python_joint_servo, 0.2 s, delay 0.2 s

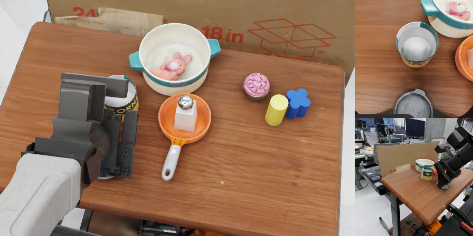R joints 8 112 71 -15 0 0, 439 62 20, 56 8 -82, 14 -99 0, 68. Camera 158 -144 798, 44 12 -89, 27 -96 0
arm.servo_j([0.139, 1.949, 1.234, -0.255, 0.000, -0.001])
arm.gripper.move(0.068)

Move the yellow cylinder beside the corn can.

arm.servo_j([0.080, 1.853, 1.384, -0.427, 0.016, 0.014])
arm.gripper.move(0.056)
